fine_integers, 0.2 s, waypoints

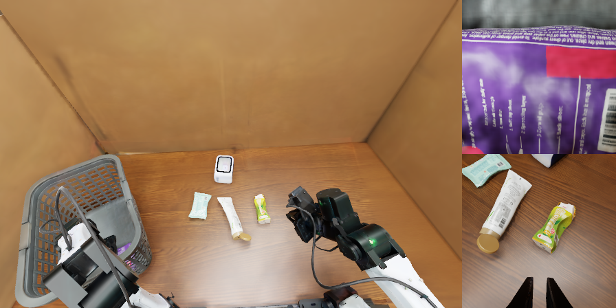R 232 -134 245, 57 40 -72, 58 -82 0, 11. L 170 482 67, -9 3 -100, 89 46 -7, 98. Camera -40 59 851, 67 -2 -74, -5 -100 -2
23168,-13399,24485,-25924,-8281,-10518,1092,17041,48159,6673,-15877,-25986,342,9850

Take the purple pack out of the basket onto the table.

23170,-13390,24516,-25867,-8274,-10701,1018,16514,47452,5574,-16168,-25599,952,8846
